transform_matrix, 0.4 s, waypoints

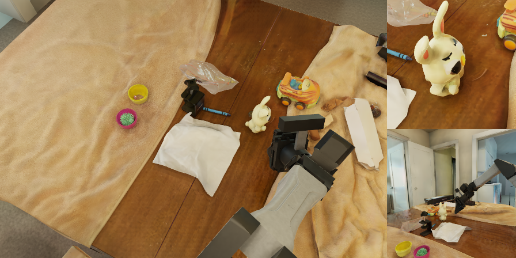R 511 -19 52, 57 57 -60, 64 -76 -11, 16. Camera 142 -6 752, 40 25 -88, 53 -85 0
matrix: 0.512 0.644 0.568 0.511 0.325 -0.757 0.566 -0.019 0.795 -0.105 -0.597 0.052; gripper: 0.016

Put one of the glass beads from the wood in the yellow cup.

matrix: 0.445 0.657 0.608 0.495 0.368 -0.753 0.545 0.037 0.816 -0.019 -0.578 0.096; gripper: 0.013
